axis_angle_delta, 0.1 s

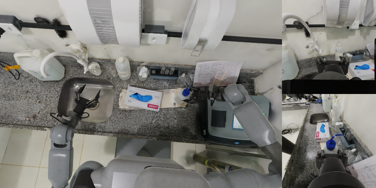R 452 -213 108, 11 63 -77, 98 -18 -1, 65. L 418 325 228, 93 -26 -24, -28 -96 -3, 89. Camera 171 31 1082, 26 2 -96, 9 -100 0

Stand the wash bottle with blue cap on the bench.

right position: -1.6 -0.3 2.6; rotation: 0.27 -0.95 0.12 1.0; gripper: 5.4
